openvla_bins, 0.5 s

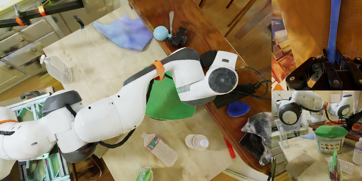R 358 -66 797, 38 -11 92, -80 46 39, 22. Camera 945, 0 -24 -97

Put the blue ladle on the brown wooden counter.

129 127 125 129 127 129 120
